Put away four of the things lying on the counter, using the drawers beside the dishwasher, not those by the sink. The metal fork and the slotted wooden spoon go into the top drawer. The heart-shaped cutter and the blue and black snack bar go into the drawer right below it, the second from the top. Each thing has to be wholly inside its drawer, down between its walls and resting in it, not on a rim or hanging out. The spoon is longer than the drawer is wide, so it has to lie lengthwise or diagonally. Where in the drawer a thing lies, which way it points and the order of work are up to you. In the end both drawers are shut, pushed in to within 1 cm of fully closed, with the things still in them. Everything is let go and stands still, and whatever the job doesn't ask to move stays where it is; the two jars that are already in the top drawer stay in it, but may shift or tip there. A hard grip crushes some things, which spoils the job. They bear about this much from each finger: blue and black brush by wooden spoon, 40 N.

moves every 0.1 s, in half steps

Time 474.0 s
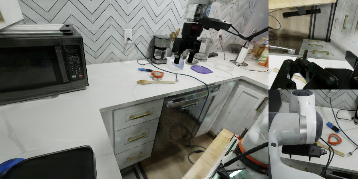C532 R559554391496599489415491449088e645493313

R490522503505492497460
R481542505511482493460
R472568510520472490460
R467586515526464487460
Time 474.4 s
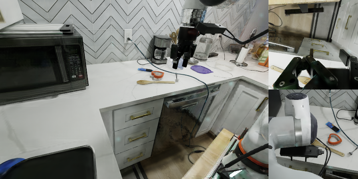C532 R555559391500600493419496442060e643493314

R474572513522468488466
R477574514522468488476
R474574517524464489486
R480562518520470490500
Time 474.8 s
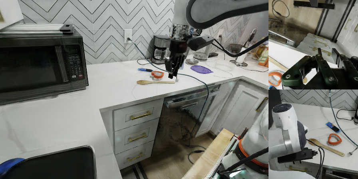C532 R551571392506600504428507430030e641492315

R477568514522468490500
R474574517524464487500
R477562516520470490500
R475568515522468490500
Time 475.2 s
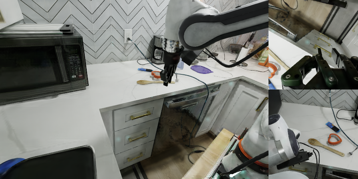C532 R546581394510598515440518422030e638492317

R472572518524464489500
R477560514520468490500
R474568513520466489500
R469572517522464488500
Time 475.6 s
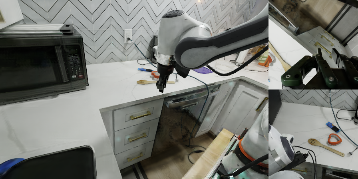C532 R542591395512596526454529416030e634491320

R473560515518470491500
R471568514520470490500
R467572517522468490500
R473560515521474492500
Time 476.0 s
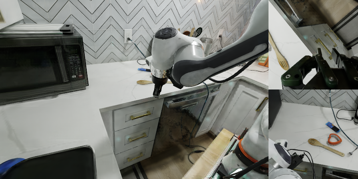C532 R538601396513592537471539413030e628491324

R471568514521472492500
R467572517523470492500
R472560518519476493500
R469570515519474493500
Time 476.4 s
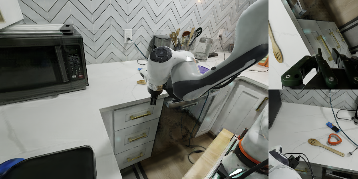C532 R534610398511587548486550414030e621491329

R463574516521470492500
R467562515517476493500
R464570512517474493500
R457574516519470493500
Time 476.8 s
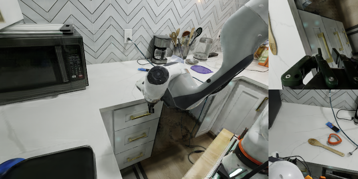C532 R530620399508581559502559419030e614493336

R459560515515474496500
R456570514515474494500
R453574517517472493500
R459562515517476493500
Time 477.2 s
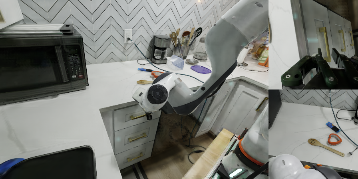C532 R526631401502575566517565426030e606496345

R461570519515480494500
R463570522515482496500
R464570526514484496500
R470564527512488497500
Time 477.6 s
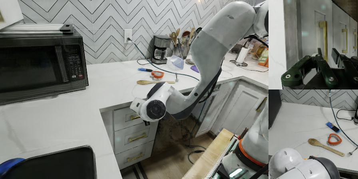C532 R522641403497571570527568432030e598502353

R476556527508492500500
R480544526506496500500
R483532523507498502500
R485524523507500502500
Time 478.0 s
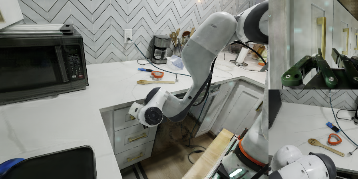C532 R521648405497570571530569434030e593507359

R486518518505500503500
R488516518
R490514517
R490514517505500503500
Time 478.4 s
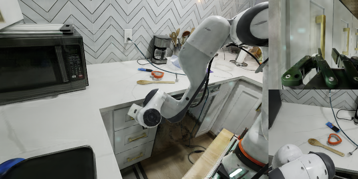C532 R520652406497570571530569434030e591509361

R492512517505500503500
R492506515505500503500
R493502512505500503500
R492498510505500503500
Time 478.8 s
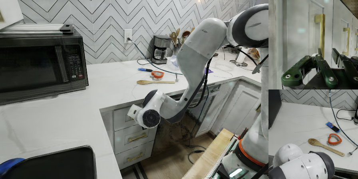C532 R519654407497570571530569434030e589510362

R494494510505500503500
R494494510507500502500
R494494510507500502500
R496496507
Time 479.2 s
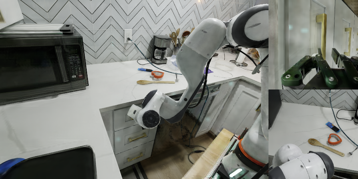C532 R519653408496569572530570435030e589511362

R497498503
hold
hold
hold
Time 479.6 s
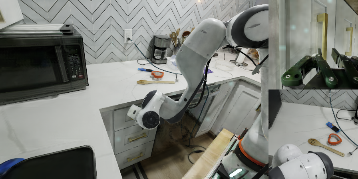C532 R519653408496568573529571436030e589511362

hold
R502512514
R501524527
R502530531
R501532527
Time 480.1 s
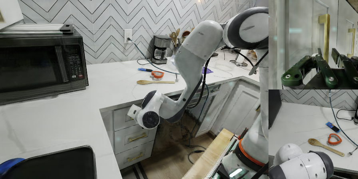C532 R519655412496567574530571437030e588512363

R498526517
R497518511
R495510505
R497506503
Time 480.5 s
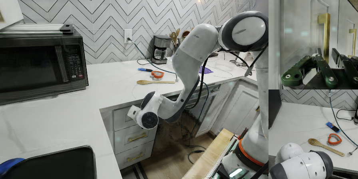C532 R519658414496567574530571437030e586514365

hold
hold
hold
hold
R501502502496498501488
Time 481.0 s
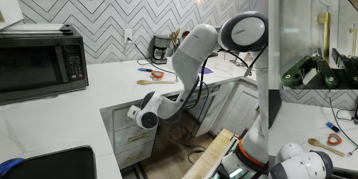C532 R518658414496567574530571437029e586515366

R501504502496498501488
R508504490496498501491
R514504476
R525502446
